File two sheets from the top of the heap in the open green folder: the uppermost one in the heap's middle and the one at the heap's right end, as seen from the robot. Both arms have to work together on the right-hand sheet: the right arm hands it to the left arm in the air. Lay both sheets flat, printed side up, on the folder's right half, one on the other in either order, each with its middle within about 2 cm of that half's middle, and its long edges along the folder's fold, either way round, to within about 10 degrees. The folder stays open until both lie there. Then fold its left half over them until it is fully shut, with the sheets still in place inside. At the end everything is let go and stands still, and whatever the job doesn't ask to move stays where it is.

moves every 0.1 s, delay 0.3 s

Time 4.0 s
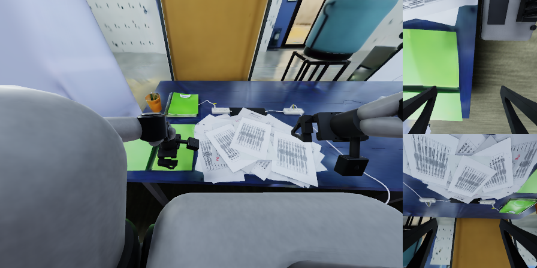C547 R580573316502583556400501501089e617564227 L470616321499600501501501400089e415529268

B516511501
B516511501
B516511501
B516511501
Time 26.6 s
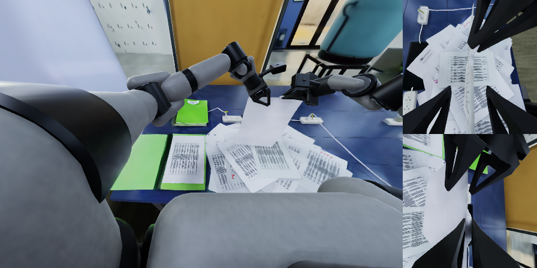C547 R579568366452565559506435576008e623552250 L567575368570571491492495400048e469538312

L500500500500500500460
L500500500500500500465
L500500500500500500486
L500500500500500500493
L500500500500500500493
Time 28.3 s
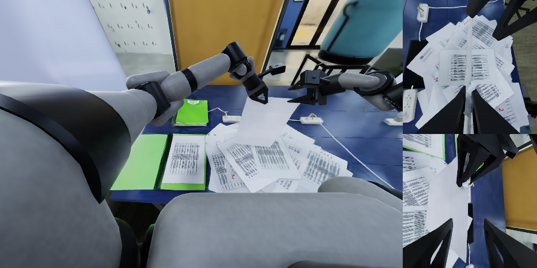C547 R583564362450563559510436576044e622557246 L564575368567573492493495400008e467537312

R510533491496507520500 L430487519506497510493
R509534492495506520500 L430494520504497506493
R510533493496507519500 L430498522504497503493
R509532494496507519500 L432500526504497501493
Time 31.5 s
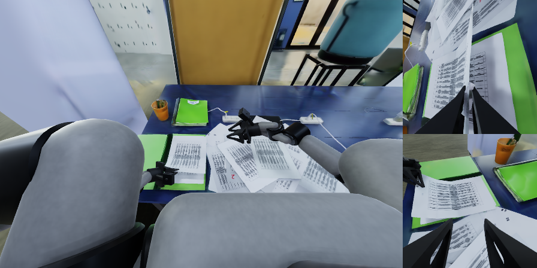C547 R528609356416548525529500596045e610578264 L469643324572553545499565424008e411548263

L498503498
R502502501 L498501500e498502496
R501502501 L498500501e498502496
R501502501
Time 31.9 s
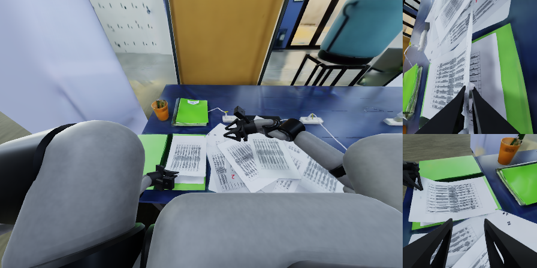C547 R525609357416549524527500596045e609577267 L469644322571553546499566425008e411549262

R501501501 L499502499
hold
hold
hold
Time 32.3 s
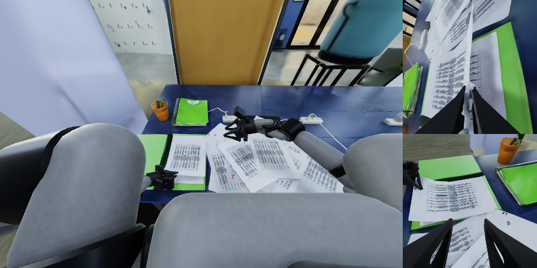C547 R525609357416549524527500596045e609577267 L469644322571553547500566425008e411549261

hold
hold
hold
hold
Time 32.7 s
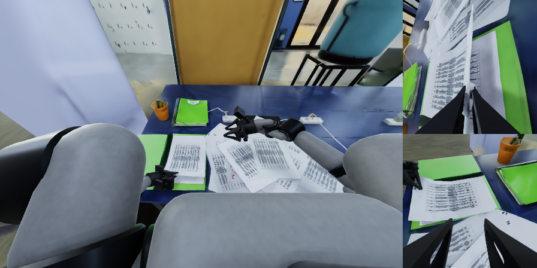C547 R525609357416549524527500596045e609578267 L469645322571553546499566425008e411549261

R497501500 L499499498500500500533
R494501500 L498499496500500500533
R490501499 L484490488500500500527
R489500500 L472481481500500500507
R488499500 L456476478497497496500
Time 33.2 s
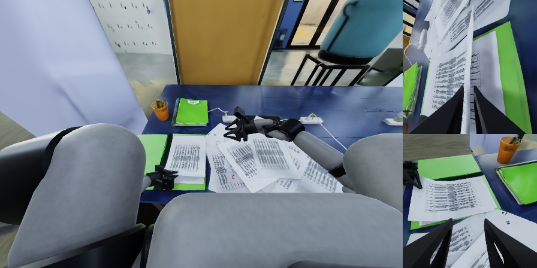C547 R525609357417550524527500596045e608578267 L468644322571554546499566425023e410548261

R487499500 L450475481494493492500
R487498501 L444483487486485485500
R487498501 L442491490480480479500
R488499501 L445498490478479477500
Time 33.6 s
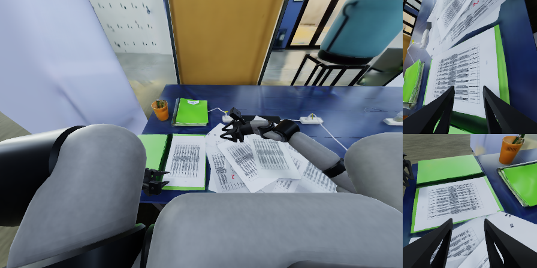C547 R520610356417550524527500596045e606579268 L457638314572552545503564423040e409541258

R488500500 L449500488478479476500
R488500500 L450499490478479475500
R487499500e496499508 L450500488478479475500
R488499501e496499508 L447500486476478474500
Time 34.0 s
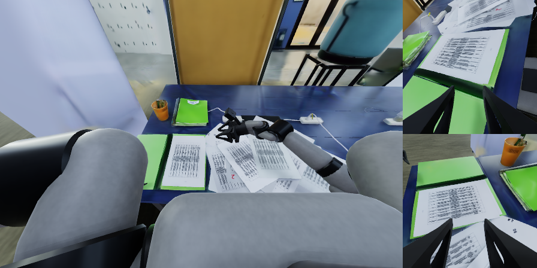C547 R515611356417550524527500596045e604581270 L434633310573544553540535415040e408540256

R488498501 L440498485475476473500
R488499501 L436498484473474472500
R487500499 L439496487475475471500
R488500500 L449500491479477474500
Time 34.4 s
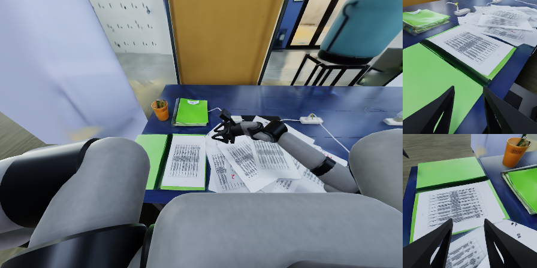C547 R511611356417550524527500596045e602582272 L416633307570537561567493426040e408543254

R487499501 L455506494480478477500
R487499501 L464515495481477476500
R488499500 L468521498482476476500
R488499500 L478531500483475474500
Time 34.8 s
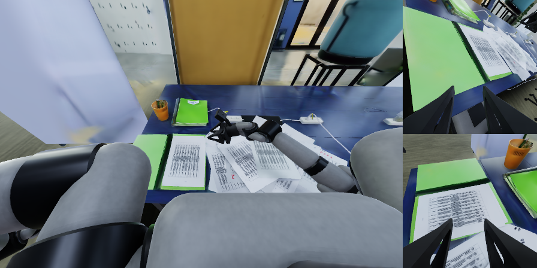C547 R506612356417550524527500596045e600583273 L394633302562534571574444463040e408540253

R488500500 L482536500483474474500
R489500501 L487533500486478479500
R491499501 L489527499489483484500
R494499501 L491519500492488490500
